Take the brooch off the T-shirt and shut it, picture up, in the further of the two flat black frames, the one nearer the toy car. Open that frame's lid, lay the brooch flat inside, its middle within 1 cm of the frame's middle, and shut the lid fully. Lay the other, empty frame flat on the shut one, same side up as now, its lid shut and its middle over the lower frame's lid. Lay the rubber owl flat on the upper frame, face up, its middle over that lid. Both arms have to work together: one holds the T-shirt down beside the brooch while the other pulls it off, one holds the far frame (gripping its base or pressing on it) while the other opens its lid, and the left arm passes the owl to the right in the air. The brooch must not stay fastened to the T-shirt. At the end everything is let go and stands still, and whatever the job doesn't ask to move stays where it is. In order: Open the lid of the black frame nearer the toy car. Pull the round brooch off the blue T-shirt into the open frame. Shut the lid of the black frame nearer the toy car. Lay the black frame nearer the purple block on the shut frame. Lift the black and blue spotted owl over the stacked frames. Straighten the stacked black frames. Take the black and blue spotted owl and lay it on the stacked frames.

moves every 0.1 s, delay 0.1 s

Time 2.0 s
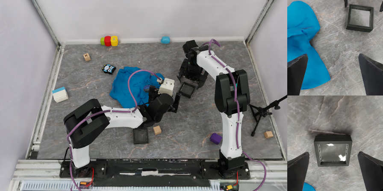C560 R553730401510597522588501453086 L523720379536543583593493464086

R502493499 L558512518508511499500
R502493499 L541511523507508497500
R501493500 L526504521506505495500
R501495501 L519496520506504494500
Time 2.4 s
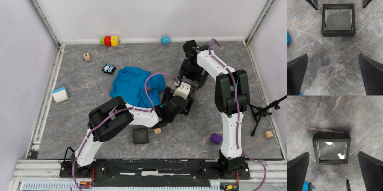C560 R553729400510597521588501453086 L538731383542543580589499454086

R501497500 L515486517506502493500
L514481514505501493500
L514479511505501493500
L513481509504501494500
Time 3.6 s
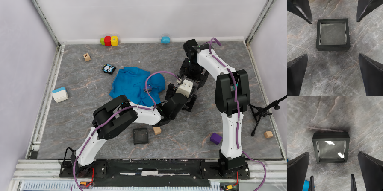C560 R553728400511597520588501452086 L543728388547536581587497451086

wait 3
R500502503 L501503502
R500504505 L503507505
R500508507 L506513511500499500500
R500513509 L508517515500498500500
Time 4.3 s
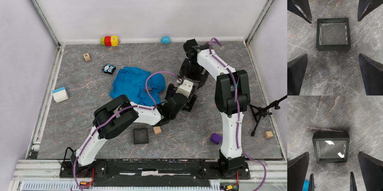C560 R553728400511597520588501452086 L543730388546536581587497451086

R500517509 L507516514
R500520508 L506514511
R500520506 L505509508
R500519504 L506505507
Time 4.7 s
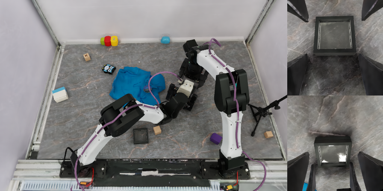C560 R553730402510597522587502452086 L544736392545537581588498453086

R501517501 L504503504
R501516499 L502503502
R502516497497500499500 L500503500
R502516496496500499500 L500503500
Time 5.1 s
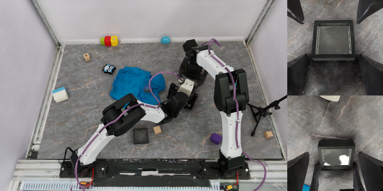C560 R553731403510597524587503452086 L546737394545536582588497453086

R502516495496500499500 L500503500
R502516495496500499500 L500503500
R502513496497500499495 L500503500499500501495
R502509497498500500495 L499503499499500501495
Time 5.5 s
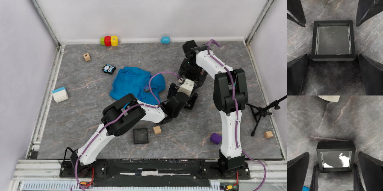C560 R553733403510597522587502451085 L546737394545535582588497453085

R501505498499500500494 L499503499499500501494
R501501499499500500494 L498503499499500501494
R500500499500499500494 L498503499499500501494
R500500499500499500494 L498503499499500501494
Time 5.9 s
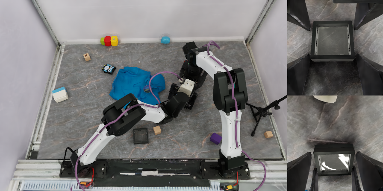C560 R553735403510597521587501451077 L546737394546535582588496452077

R499500499500499500494 L498503499499500501494
R500499500500499500494 L498503499499499501494
R500498500500500500494 L498503500499499501494
R499498500500500500494 L498502499500499501494
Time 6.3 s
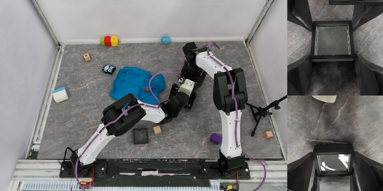C560 R554735402510597520587501451070 L546737394546535581588496452069

R498498500500499500494 L498503499500500501494
R499498500500499500495 L498503499500500501495
R499498500500499500495 L498502499500500501495
R498495499499500500507 L498502499500500501507
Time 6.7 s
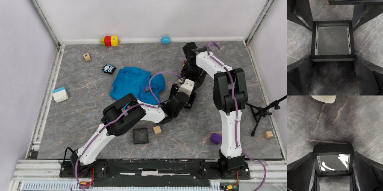C560 R554735402510597520587501451069 L546737394546536581588496452069

R498492499 L498502499
R498487498498500501500 L498502499
R497483498498500502500 L498502499
R497480497497500502500 L498502499
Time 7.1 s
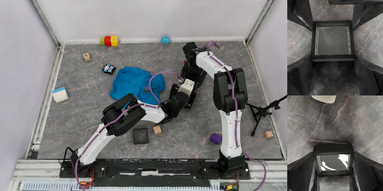C560 R554735403511597520587501451069 L546736394546535582588496452069

R496479495496500503500 L498503499
R497482495496500502500 L498505498
R497486494496500502500 L499506497
R498489494497500502500 L499506496498501502500
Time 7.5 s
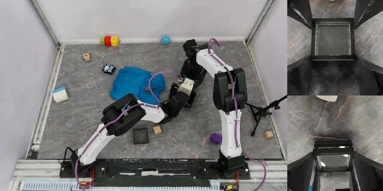C560 R553732403510598519587501451069 L546736395545534583588496454069

R498491494 L499506497
R498492495 L499505497
R499492496 L499503498
R499492496 L500502498
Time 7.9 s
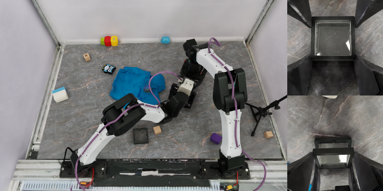C560 R553731402509598518587501451069 L545736394545535582589496454069

R500493497
R500495498
R500497499 L499502500
R500498499
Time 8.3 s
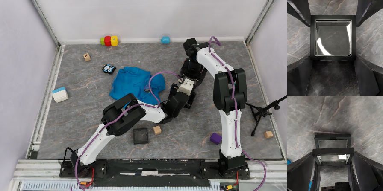C560 R553730402508598517587501451069 L545737394545535582589496454069

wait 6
R500497498499500500500
R499494496498500501500
R497491494496500502500
R495488491494500503500
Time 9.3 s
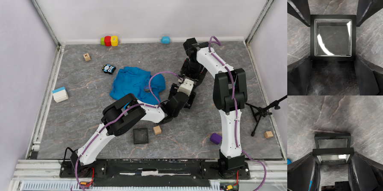C560 R552729401508598516587501451069 L545737394545535582589496454069

R494486489492500504500
R494489488492500504500
R494493489491500505500
R493497489491500505500
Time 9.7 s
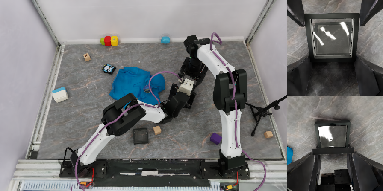C560 R551724398504599510587502451069 L546737394545535582588496453069

R493499489490500505500
R492499487489500505500
R491500485488500506500
R490502484488500507500
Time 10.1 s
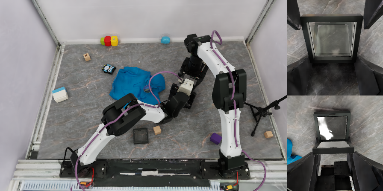C560 R550721396501600504587501451069 L546737394545535582588496453069

R489504483487500507500
R488505481486500508500
R488507481485500508500
R489508482486500507500
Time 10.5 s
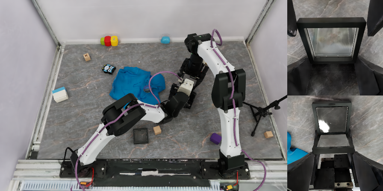C560 R548720393496600497587502450069 L546737394545536582588496453069

R491509485488500506500
R492509487490500504500
R493510488491500503500
R494510489491500503500
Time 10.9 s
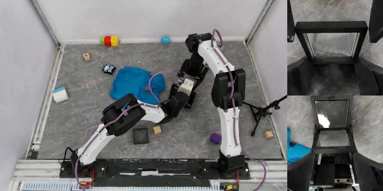C560 R547719392493599493587503450069 L546737394545536582588496453069

R495510490492500503500
R495510491492500502500
R496510492493500502500
R497510493494500501500
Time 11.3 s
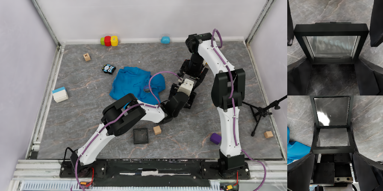C560 R547719391491599490586503450069 L546737394545536582588496453069

R497510494496500500500
R499510497
R500510499
R501509500
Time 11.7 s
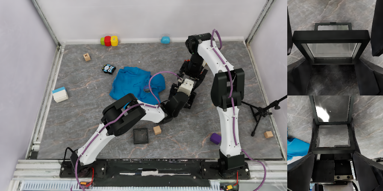C560 R546719389488598486586503450069 L546737394545536582588496453069

R502509501
R502509503
R502508503501499497500
R503508504502499497500
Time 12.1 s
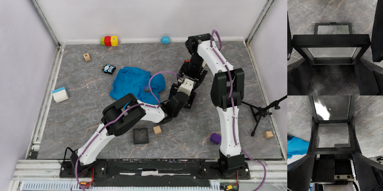C560 R545719388487598484586503449069 L546737394545536582588496453069

R503508505502499497500
R503507505503499497500
R503507506503499497500
R503507506503499497500
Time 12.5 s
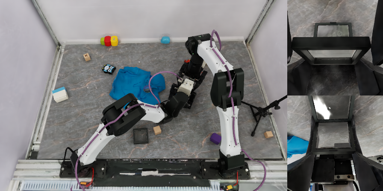C560 R545719388487598483586503449069 L546737394545536582588496453069

R503507507503499497500
R504507507503499497500
R504507507503499497517 L500500500500500500517
R504507507504499496517 L500500500500500500517
R504505508504499496513 L500500499500500500514
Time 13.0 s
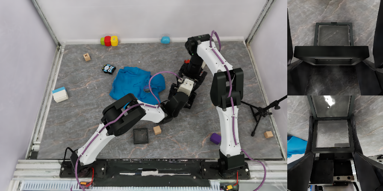C560 R545721388487597481586501449078 L545736394544535582589497454078

R502496507505500498500 L501501499
R500492506505500499500
R499492505505500500500
R499492506505500500500 L501501499
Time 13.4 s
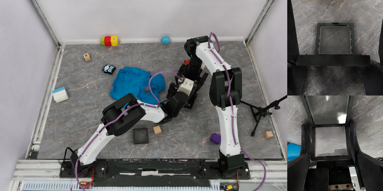C560 R546724388490598481587499450085 L545736395544535583589497454085

R500492505504501501500 L500498495
R501491504504501501500 L498494492
R502488505503501501500 L493487484499501501500
R504484507 L489481477500502502500
